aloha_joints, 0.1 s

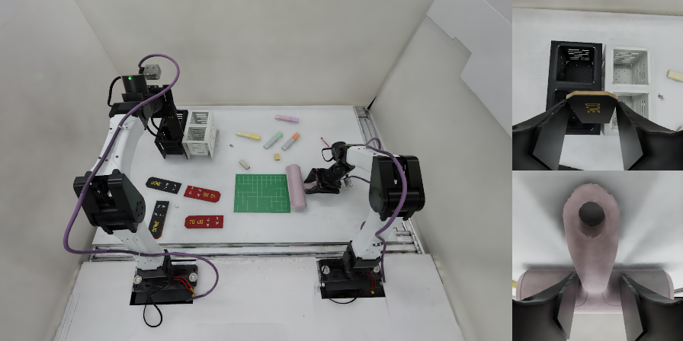R joints -1 107 62 -47 -20 88, 309 -217 23, -1 35 -94, -100 -2 1, 42. L joints 1 106 102 -28 6 -1, 527 307 256, 84 -7 -54, -4 -100 7, 49. Camera -110 19 852, 52 -3 -85, -4 -100 0
[0.010, 1.855, 1.779, -0.497, 0.113, -0.019, 0.56, -0.026, 1.873, 1.090, -0.818, -0.351, 1.540, 0.48]

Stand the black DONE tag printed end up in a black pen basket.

[0.024, 1.870, 1.815, -0.421, 0.084, 0.024, 0.44, -0.025, 1.872, 1.087, -0.813, -0.347, 1.541, 0.48]
